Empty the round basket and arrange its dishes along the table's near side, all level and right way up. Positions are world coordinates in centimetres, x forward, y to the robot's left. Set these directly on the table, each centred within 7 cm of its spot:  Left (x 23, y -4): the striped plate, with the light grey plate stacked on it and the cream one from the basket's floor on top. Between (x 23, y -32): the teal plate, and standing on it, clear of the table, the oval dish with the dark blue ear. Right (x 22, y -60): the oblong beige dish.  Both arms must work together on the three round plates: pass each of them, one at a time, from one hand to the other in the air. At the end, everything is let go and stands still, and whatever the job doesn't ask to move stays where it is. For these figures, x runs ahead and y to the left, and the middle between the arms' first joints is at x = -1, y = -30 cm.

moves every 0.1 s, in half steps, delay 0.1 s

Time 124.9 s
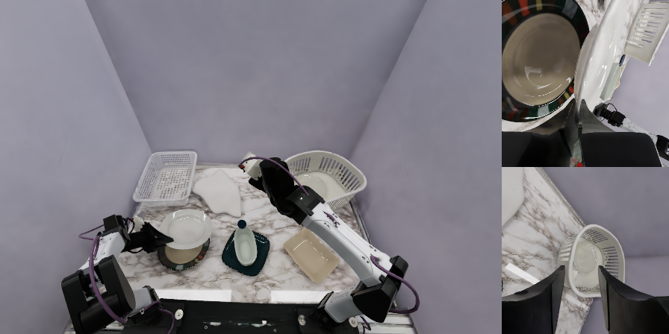C545 R522633375490537592560428535045 L426699349561559552548419534006

R513556528461494515500 L483506452495500480495
R513558524462494519500 L500504461498502477495
R513562524462494521500 L513502464499502473495
R526562537458498527500 L513510464498500468495
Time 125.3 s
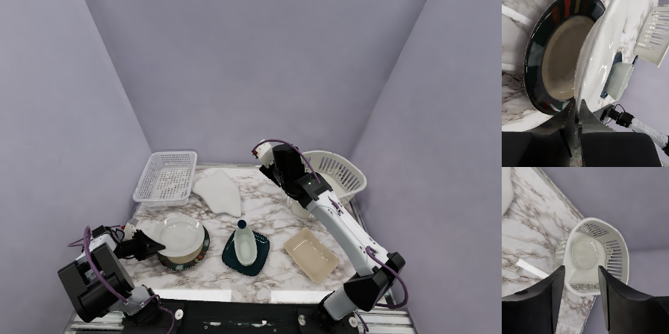C545 R531632383493543590566434536045 L417705345559561554550421534006

R517562529462496521500 L520502468496498468495
R514570524461496525500 L531488475498498468495
R513578522460496527500 L537472483499500471495
R523576531461500531500 L537466485498498468495
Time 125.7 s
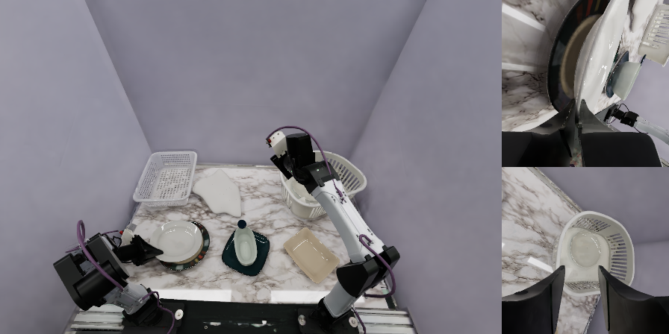C545 R540633390496548588574442535045 L415710343559560553550421534006

R515570522464500528500 L539464485496496468495
R514578520464500530500 L539464485494496466495
R512582517463500532500 L539464485494496466495
R520582526464502536500 L539464485494496467495
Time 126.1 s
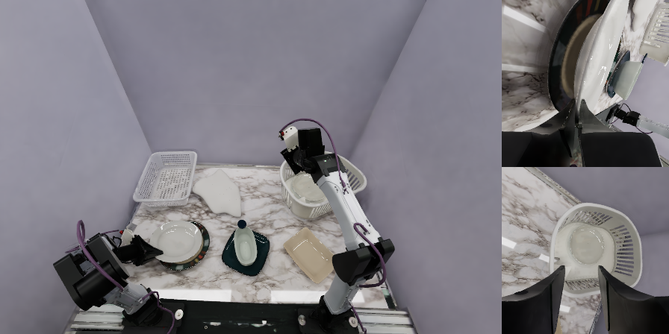C545 R549636396498554584581451533045 L415710342560560553551420533006

R534592529462508538500 L536468488495496470495
R536598528461510540500 L530472489496498474495
R525598523463508540500 L525478490495498480495
R520600519464510543500 L519486490495498486495
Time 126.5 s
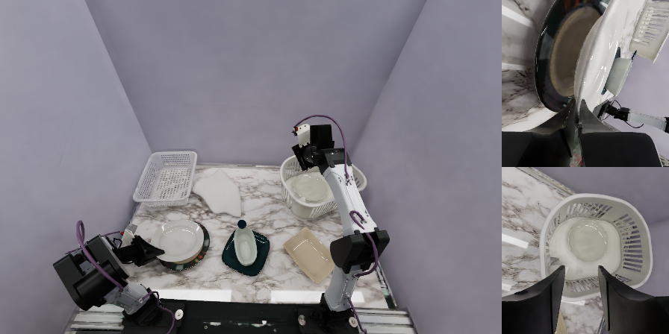C545 R561642403502559580589462526045 L418707342564555554543416534006

R520600518466510543500 L512492493496500491495
R517596515468510544500 L505498495
R521600516470514544500
R521600516470514546500
